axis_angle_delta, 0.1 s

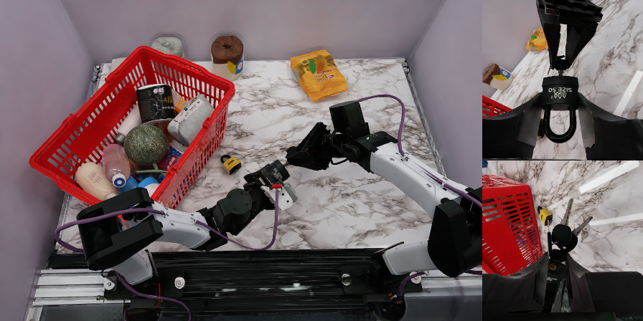R 297 -97 132, 43 53 -73, -34 -66 -67, 26. L 238 -38 136, 71 -70 -9, -64 -58 -51, 53. Camera -162 56 938, 49 -1 -87, -2 -100 0

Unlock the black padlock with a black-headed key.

right position: -0.3 0.1 0.0; rotation: -0.28 0.84 0.46 0.7; gripper: 0.0
left gripper: 1.2
